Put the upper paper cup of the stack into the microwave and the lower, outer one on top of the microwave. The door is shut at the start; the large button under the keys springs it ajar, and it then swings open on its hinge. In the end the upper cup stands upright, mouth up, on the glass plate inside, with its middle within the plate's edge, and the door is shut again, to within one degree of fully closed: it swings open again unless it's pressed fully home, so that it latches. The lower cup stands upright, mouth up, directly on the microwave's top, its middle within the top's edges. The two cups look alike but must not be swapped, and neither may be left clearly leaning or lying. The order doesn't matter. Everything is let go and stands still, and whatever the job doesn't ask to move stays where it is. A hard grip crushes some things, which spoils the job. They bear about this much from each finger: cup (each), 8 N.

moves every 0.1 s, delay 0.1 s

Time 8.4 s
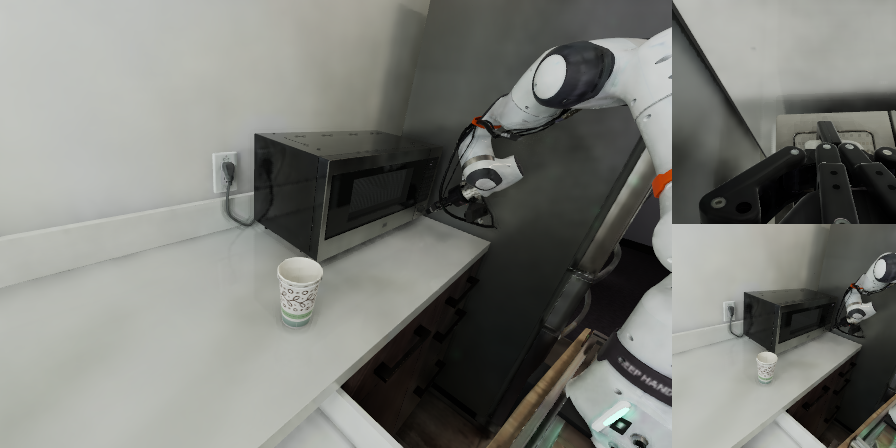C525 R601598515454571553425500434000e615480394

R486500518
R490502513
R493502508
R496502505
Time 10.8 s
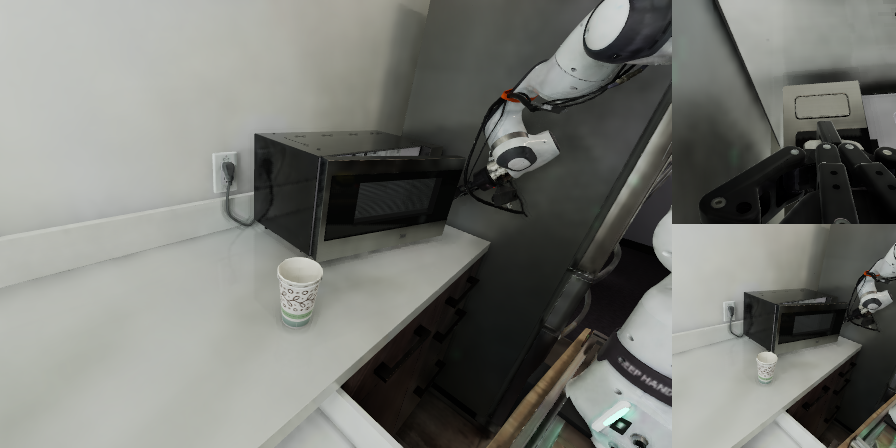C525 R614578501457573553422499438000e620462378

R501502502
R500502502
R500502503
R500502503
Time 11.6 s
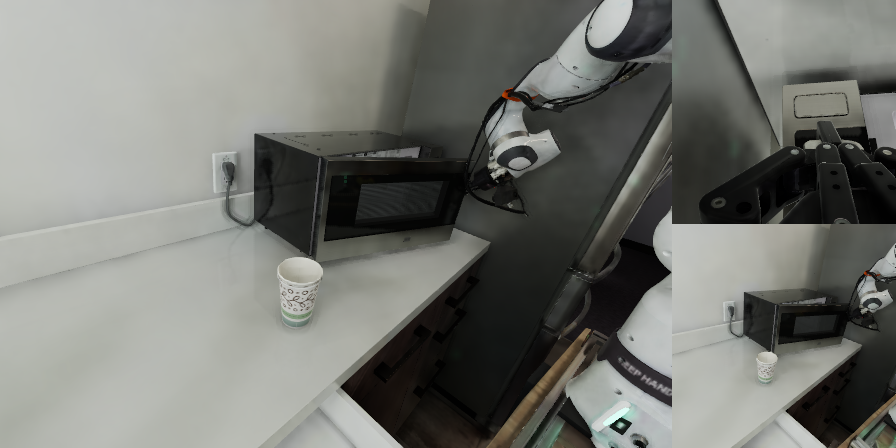C525 R614578501457573553422500438000e620462378

R500502503
R500502503
R500502503
R500501503
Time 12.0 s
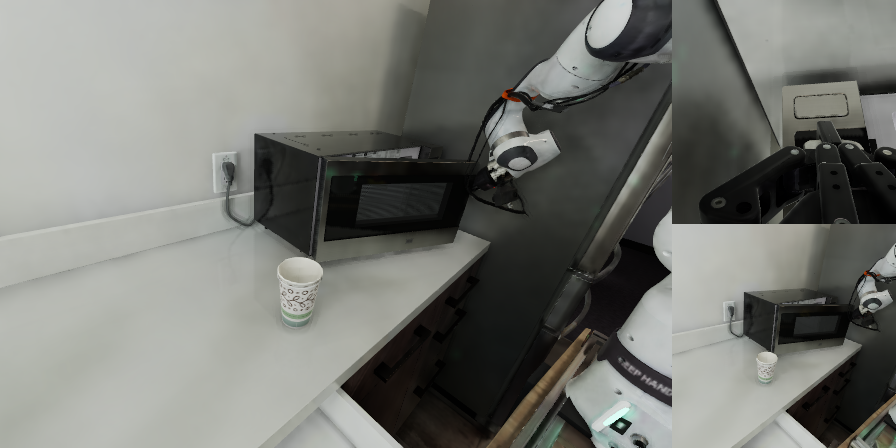C525 R614579501457573553422500438000e620461378

R498473500495500496500
R496444497490501492500
R493418495487501489500
R491426493491502493500
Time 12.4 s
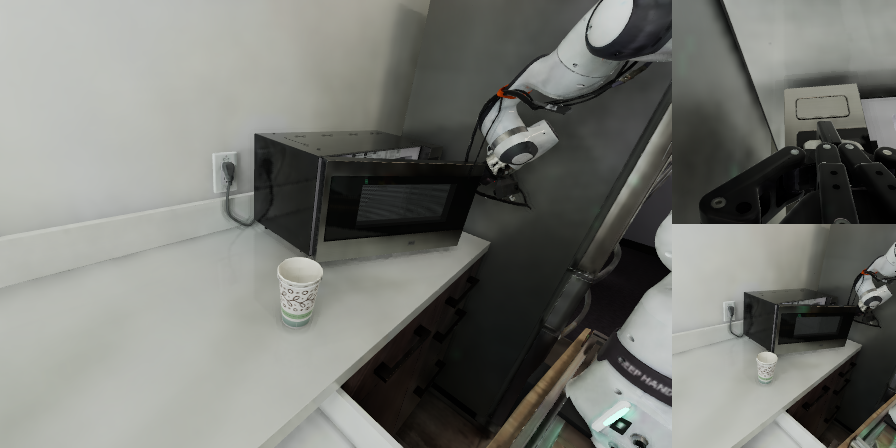C525 R614570502464581546422501437000e619459375

R491421487490502493500
R494423480486502493500
R496417477482502491500
R490411472481501491500
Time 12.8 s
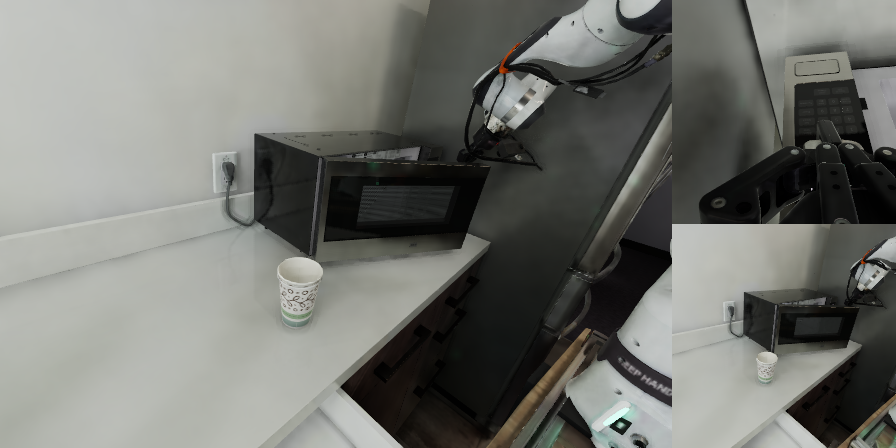C525 R611546502474589538421504439000e619453365

R484410468481501490500
R470427453482500491500
R457443441484499491500
R444469429487497493500
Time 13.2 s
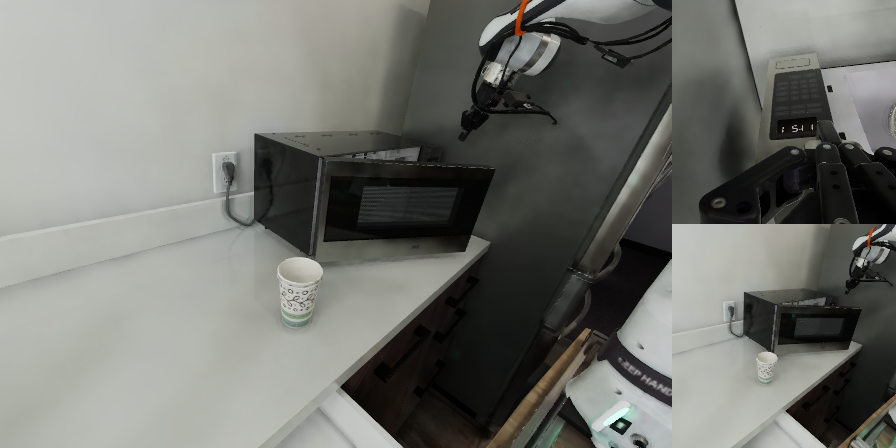C525 R603521493484596524421503439000e621449357

R437486421490496496500
R435497415492495497500
R437503409492494498500
R439504405492494499500
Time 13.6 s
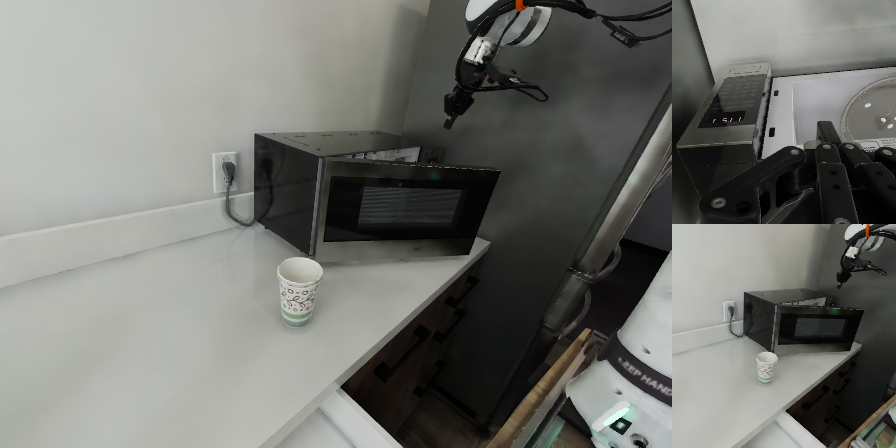C525 R578517473489598517424503435000e622446347

R440504404493494499500
R442503404493494498500
R444503405493495498500
R445504407494495498500
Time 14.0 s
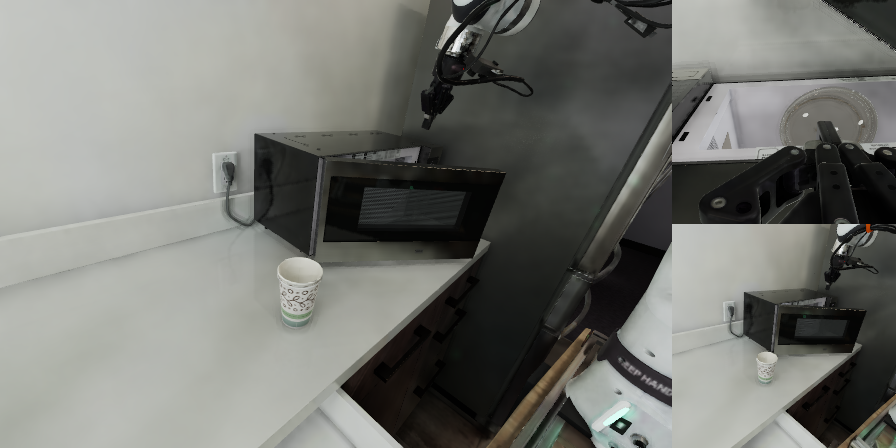C525 R555517449490599513428502431000e625444339

R447504409494496497500
R448505411495497497536
R449505412495497497536
R450506413496498497532
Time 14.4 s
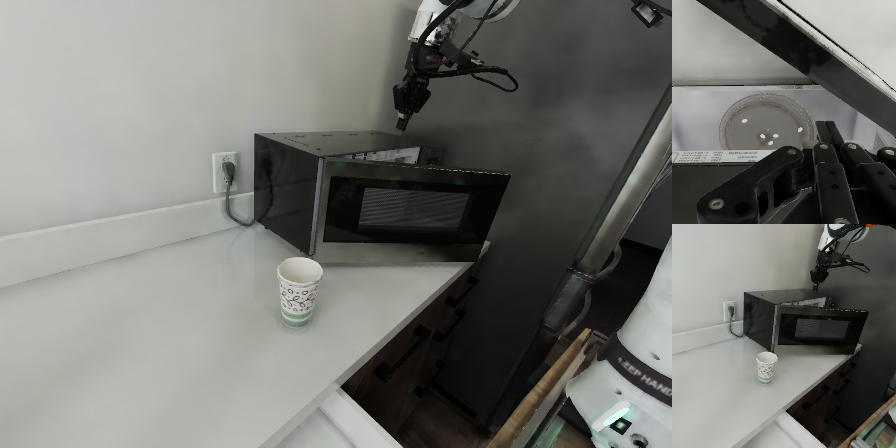C525 R536517429490599511430500429013e625443335

R451506415496498497523
R452507416497499497513
R452509417498499497500
R453517420500500497500
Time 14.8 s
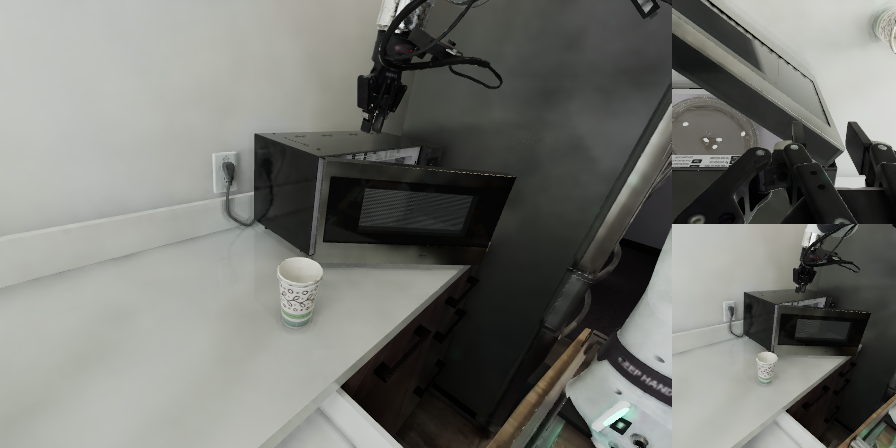C525 R514518401490599509431500427036e622443332

R453526423502500498500
R455540431505500499500
R458552436507499500500
R468567445511499501500
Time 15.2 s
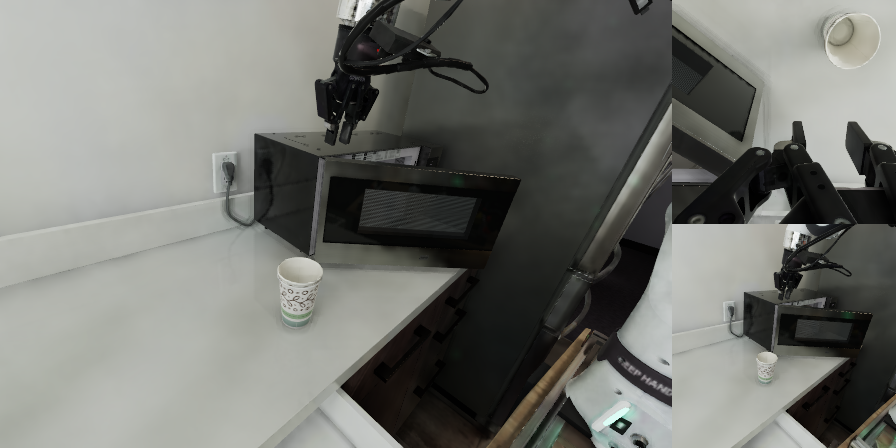C525 R499525381489598514432503427036e618444330

R475576451513499502500
R485584458515499503500
R491588462516499503500
R494589465516499503500
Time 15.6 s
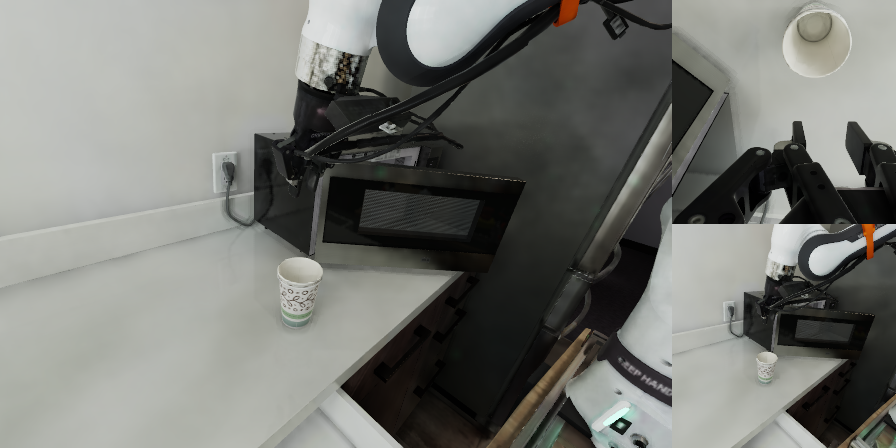C525 R489548367485594530432513427036e609445331

R494590466516499503500
R498564477510499502500
R502538488505500500500
R504514500
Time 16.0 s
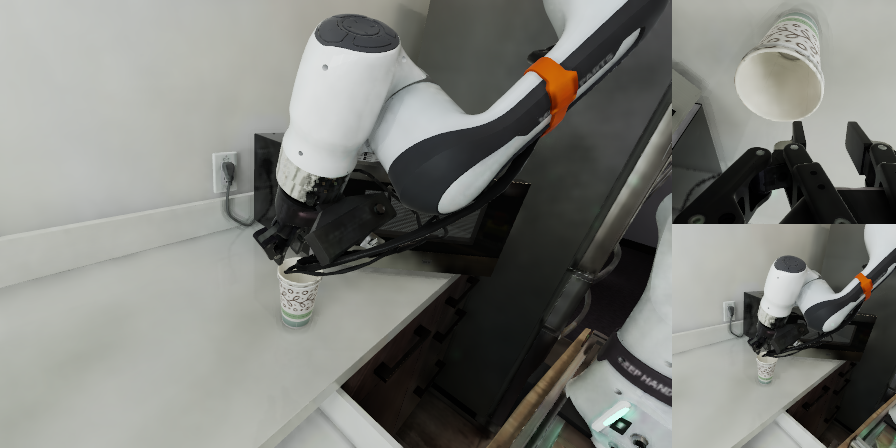C525 R486570357482589541433520428036e599449333

R505499507
R505495508
R506496508
R507497507
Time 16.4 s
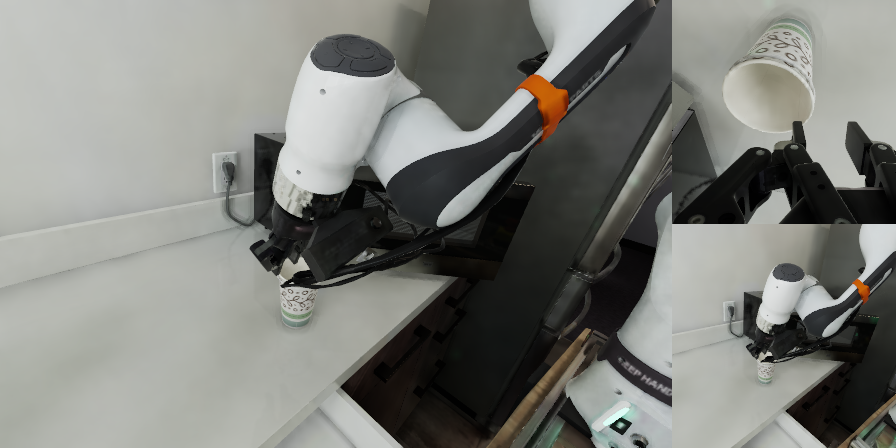C525 R486571357481589542433520428036e597450334

R507498506
R507498504
R507498503
R506499501
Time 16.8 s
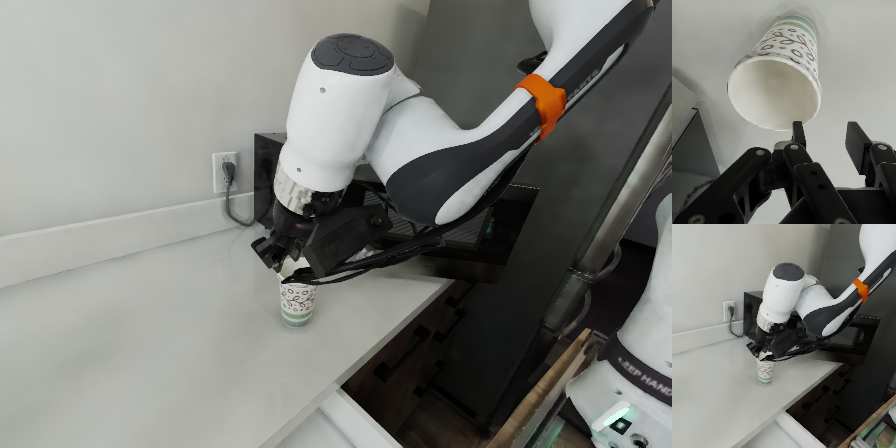C525 R486570358482589542432520429036e598449334

R505500500
R504500500
R503500499
hold
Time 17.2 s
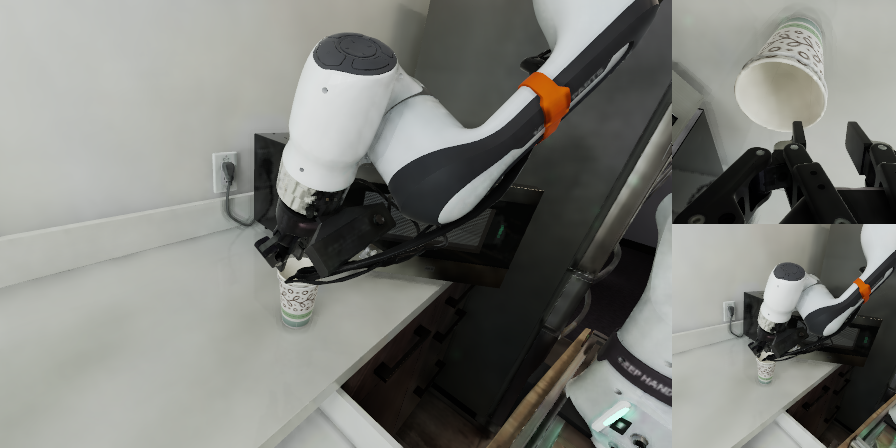C525 R487570359483589543433521429036e599449334

hold
hold
hold
hold
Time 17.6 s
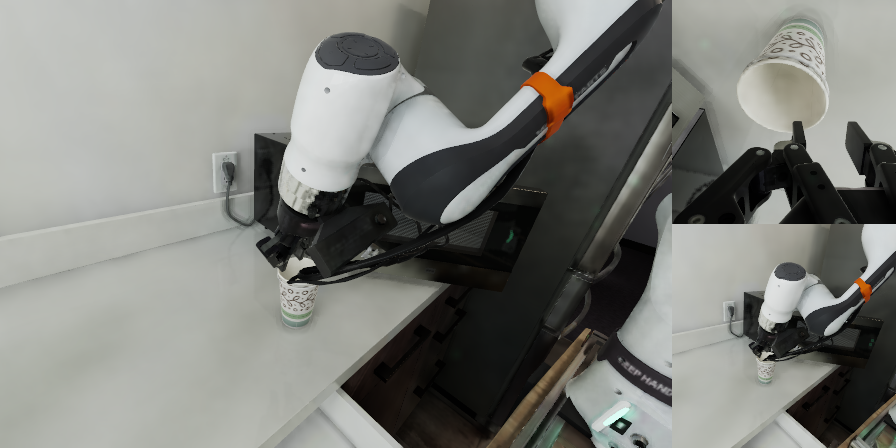C525 R488570359483589543433521429036e599449333

hold
hold
hold
hold
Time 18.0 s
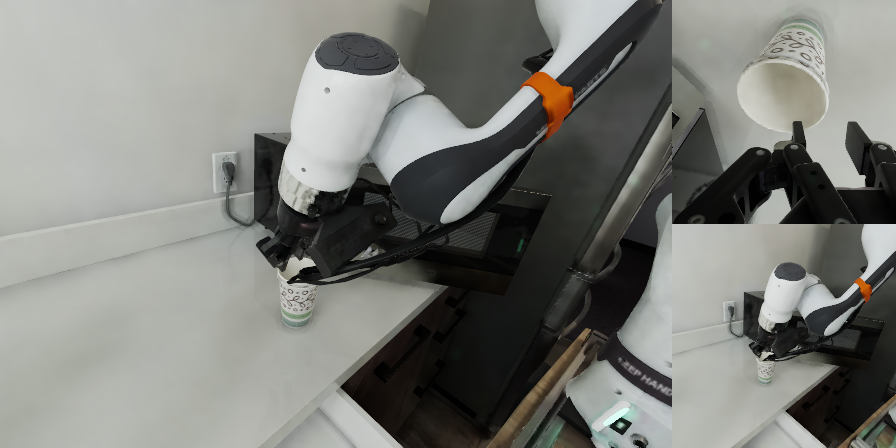C525 R488570359483589543433521429036e599449333

hold
R498510499
R497520500
R496528502
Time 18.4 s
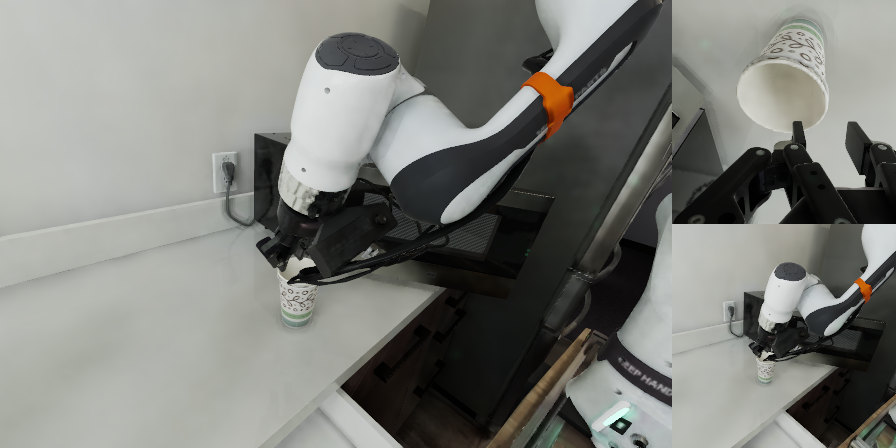C525 R488571359483589543433522429036e598449334

R493533505
R490535508
R487534511499501503500
R484533512498500504500
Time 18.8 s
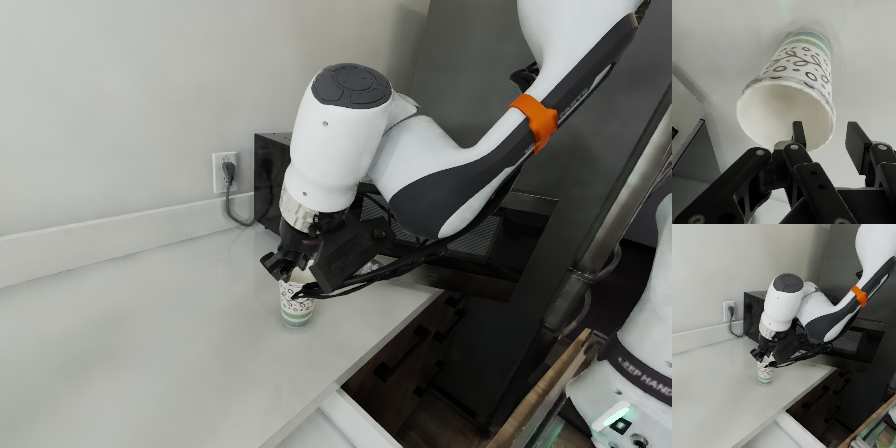C525 R489579361485588544434524429036e594451336

R482532512498500504500
R482525508498500503500
R483517504498501503500
R484511501498501503473
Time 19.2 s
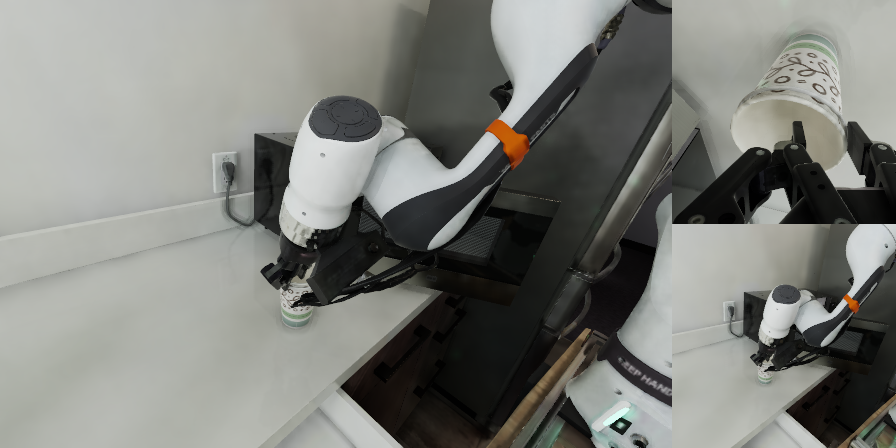C525 R488584363485589544434524429036e591453338

R486507500499500504473
R487507500499500504476
R488507500499500503487
R491507500
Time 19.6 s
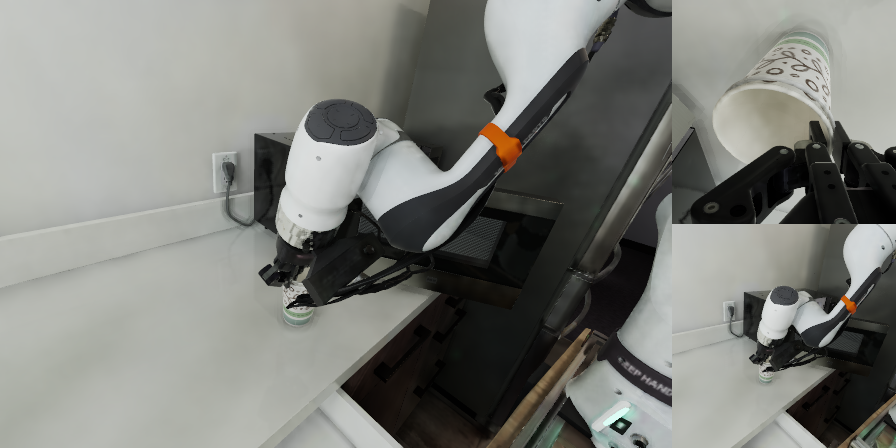C525 R487585363483588544433522429008e589454338

R493506501
R495504500
R498501500
hold
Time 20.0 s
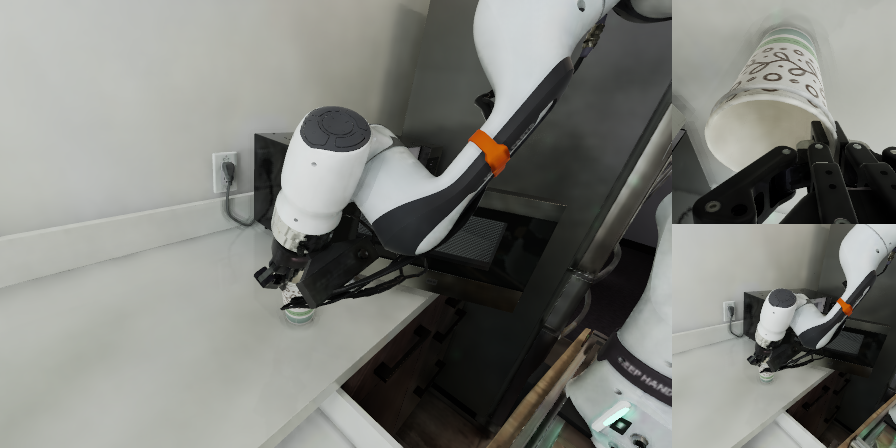C525 R485587364483589543433521429009e587455339

R501498499
R501498500
R502498500
R504497502504500497500
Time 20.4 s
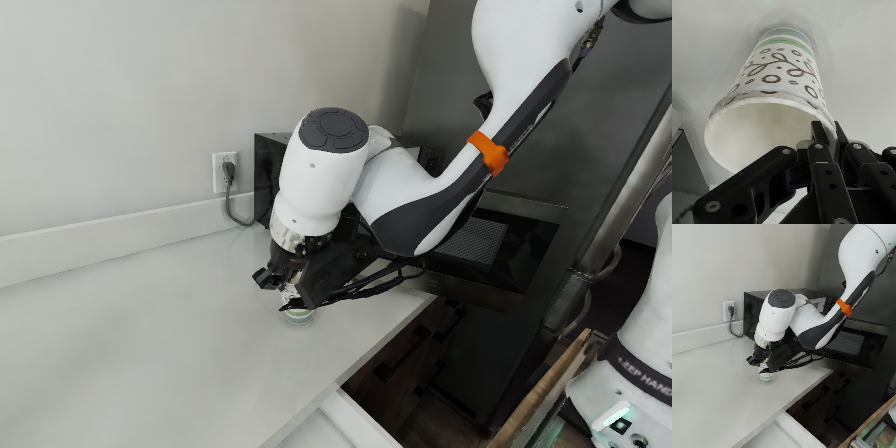C525 R484586363482589543433521429009e587456339

R505496504507500494500
R507495506511501490500
R508494507512501488500
R506491507511500490500
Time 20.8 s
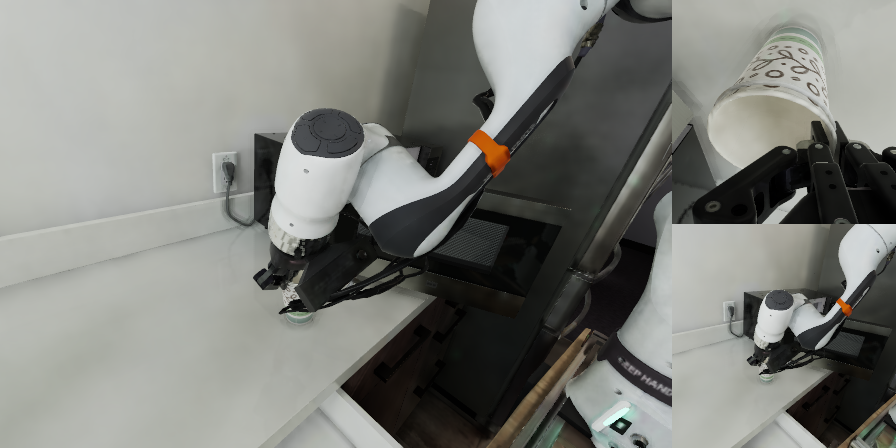C525 R486585364488586550434531432009e587456337

R505489507508499491500
R504479507501499497500
R504470506496499502500
R506460505490500507500
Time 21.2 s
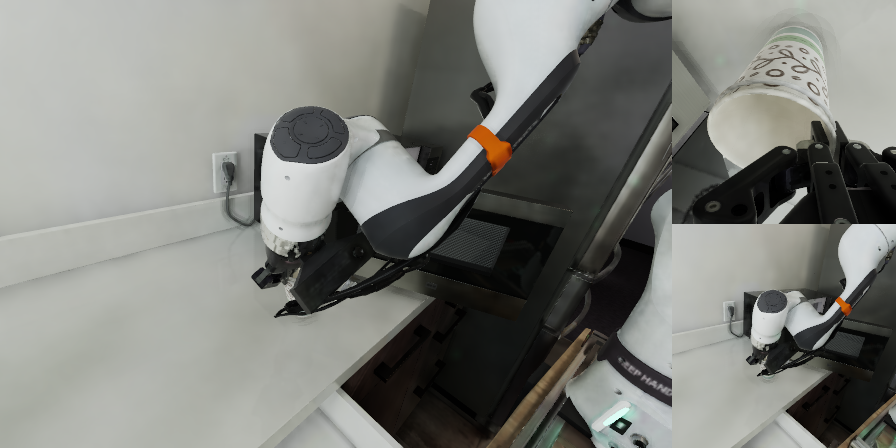C525 R485582365489584553435534432009e588455336

R508453502486499510500
R513463501488499508500
R517476499493499504500
R518490496496499500500
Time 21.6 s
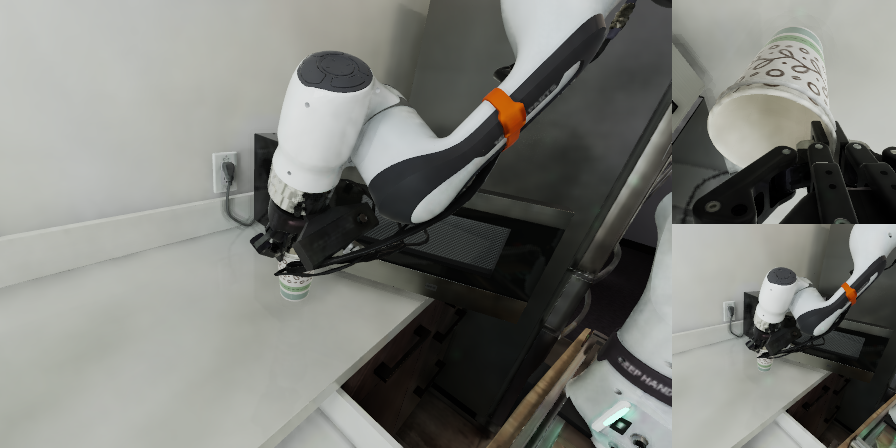C525 R483570368480588544431520430009e594451336

R515499493497499498500
R513501493497499498500
R511500495498499498500
R509498497
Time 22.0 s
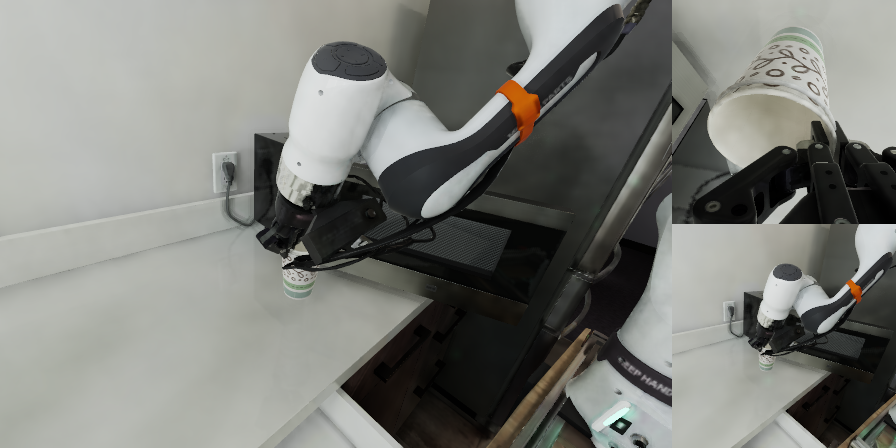C525 R486571366481589542432519429009e597450336

R507497499
R504497500
R502499500
hold
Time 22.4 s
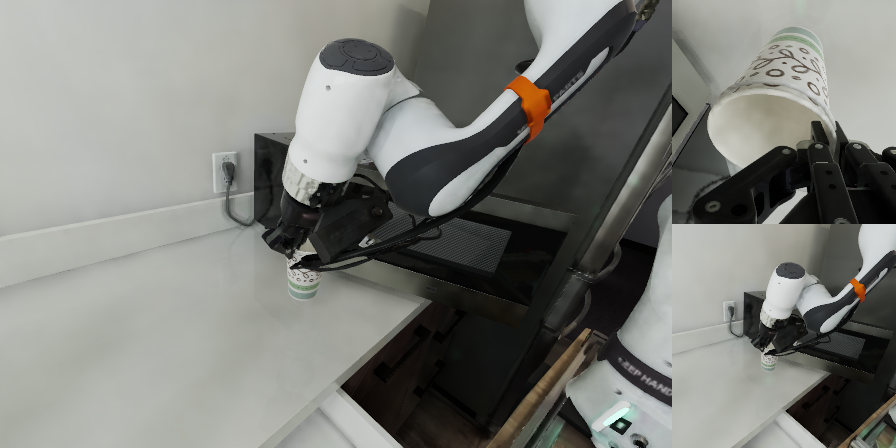C525 R487570366481589542432520429009e599449335

hold
R498501500
R498501500
R498501500
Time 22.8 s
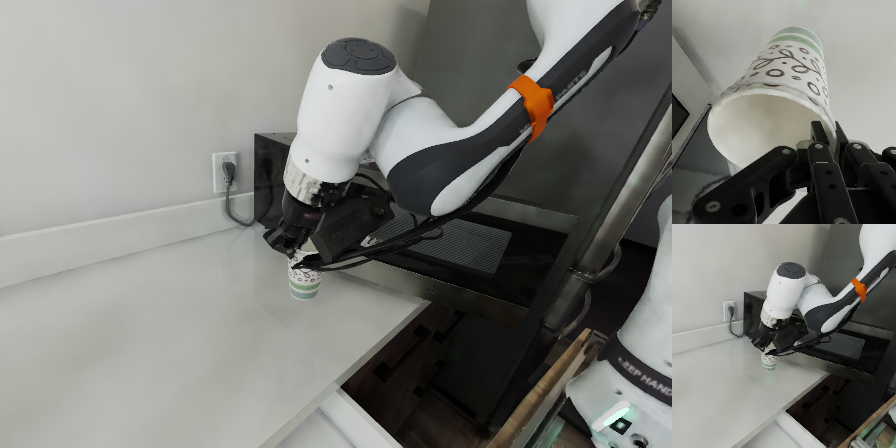C525 R488570366482589542432520429009e599449335

R498501500
R498501500
R498501500
R498501500
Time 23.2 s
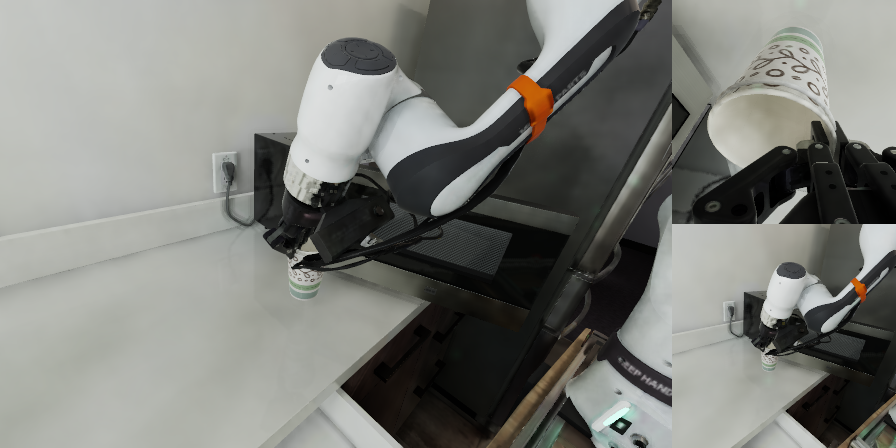C525 R488570366482589542432520429009e599449335

R498501500
R498501500
R498501500
R498501500
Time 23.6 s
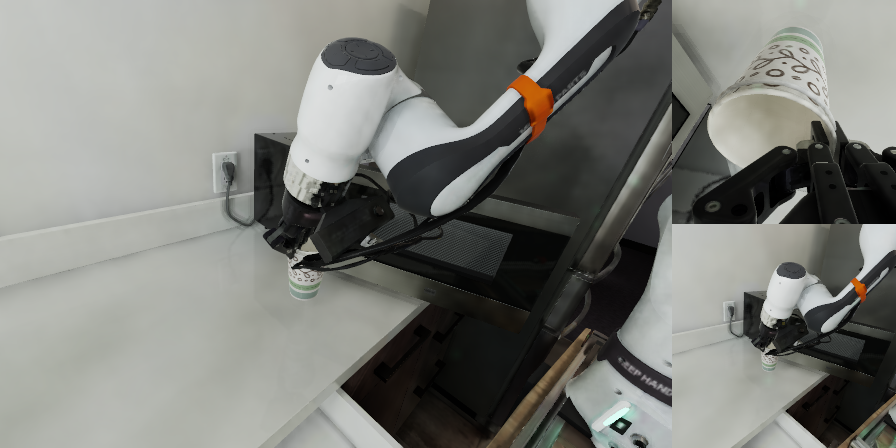C525 R488570366482589542432520429009e599449335

R498501500
R498501500
R498501500
R498500500
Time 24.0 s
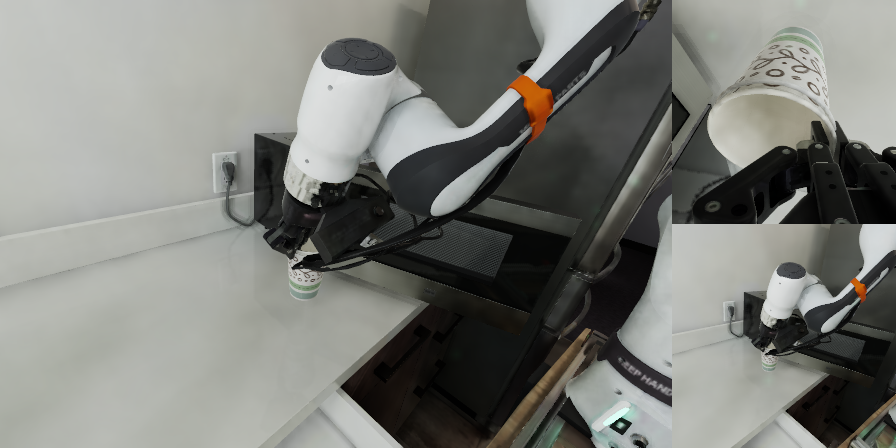C525 R488570366482589542432520429009e599449335

R498500500
hold
hold
hold
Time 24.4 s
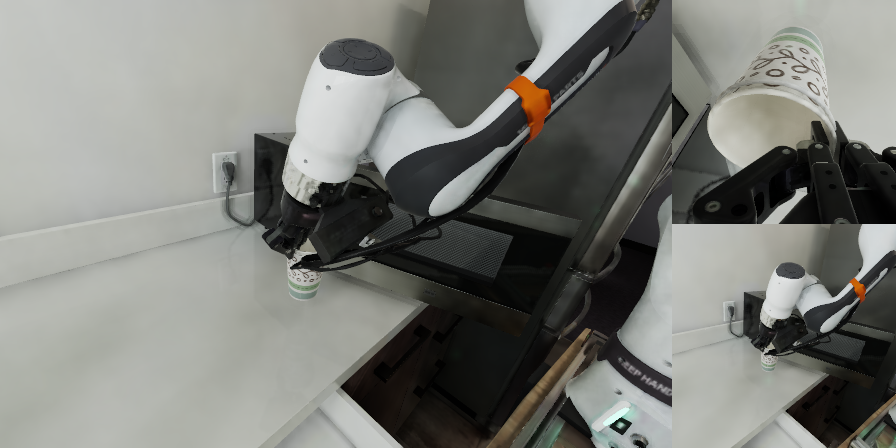C525 R487570366481589542432519429009e600449335

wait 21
R501470504
R501441508
R503414511
R507397512
R510393510
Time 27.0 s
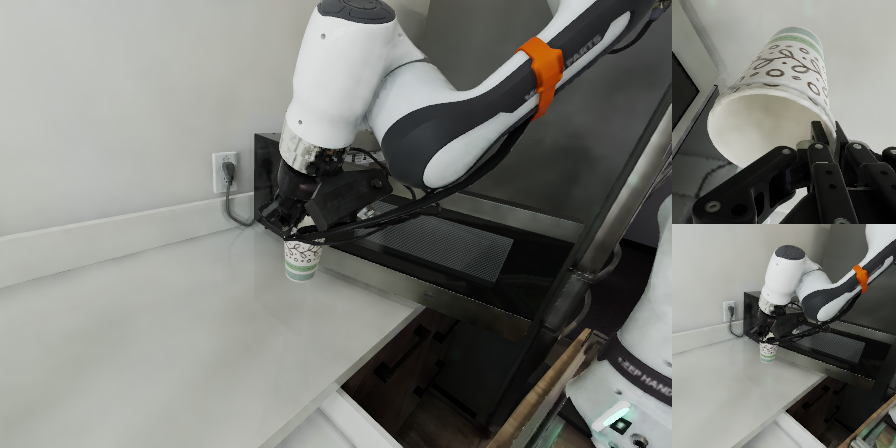C525 R485552369481588543431519430009e606447332

R512396508
R512402512498498498500
R512406516498497498500
R514415533498495498500
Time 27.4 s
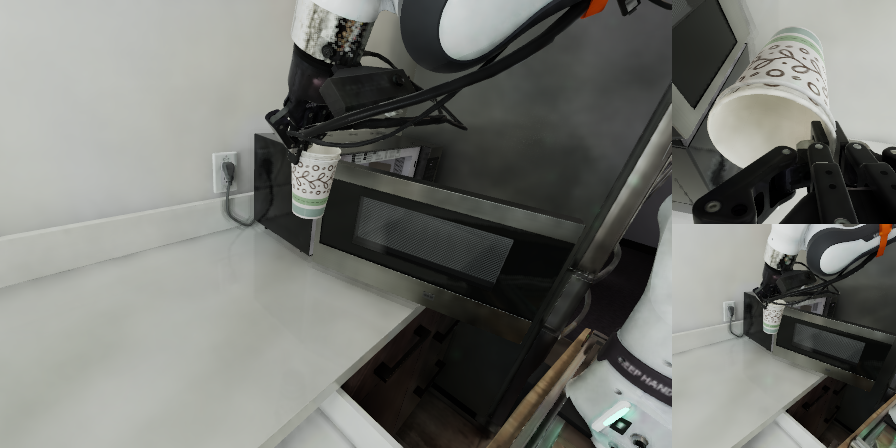C525 R487521373480588544431519430009e617444328

R517423547498494497500
R521443565497492497500
R524460576497490497500
R525480584497489498500
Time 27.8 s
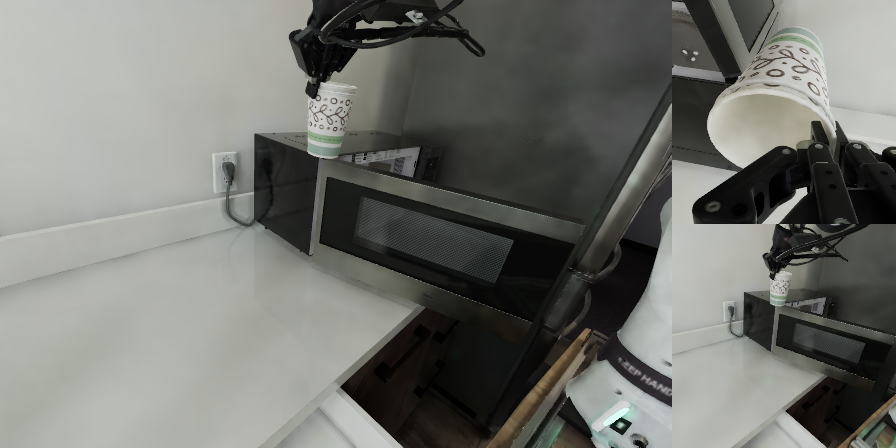C525 R492500390479588543435520427009e622443328

R525493587497488498500
R522500587498487500500
R518503588498487501500
R516504590499487501500
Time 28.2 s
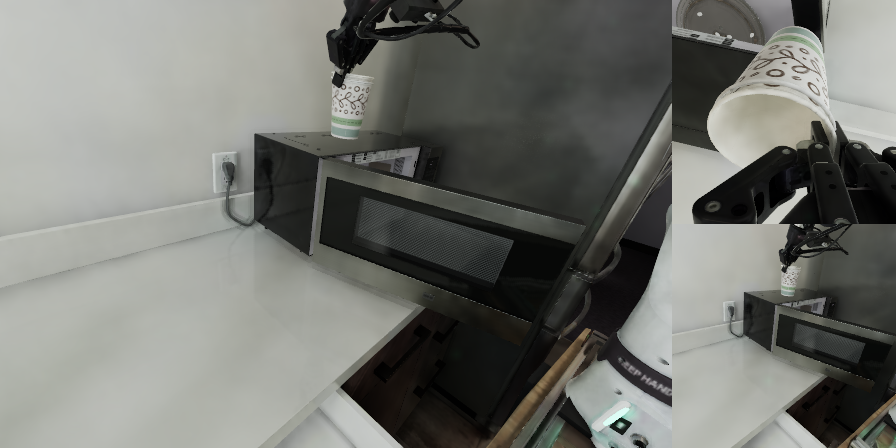C525 R503498417477589540442520421009e622443332

R514504591499487501500
R513503593499487501500
R512502595500487502500
R508509584500488502500
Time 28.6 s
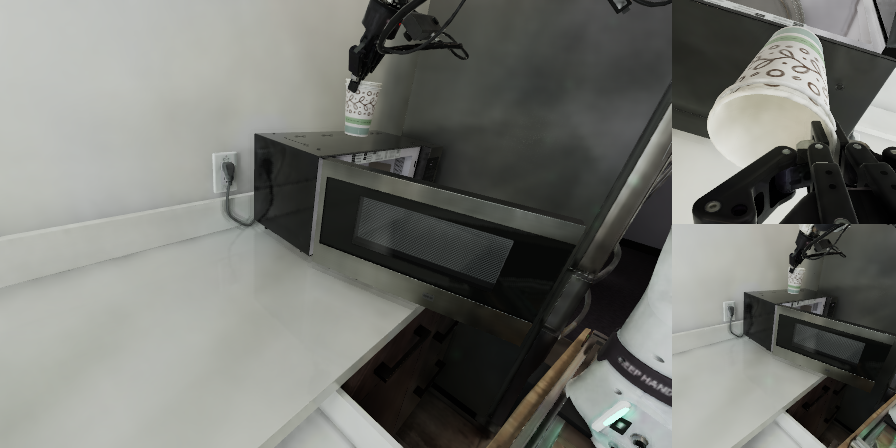C525 R512499444474590536450519416009e617445339

R504516572501489502500
R497524547501492502500
R491528526501494502500
R489525512501496502500
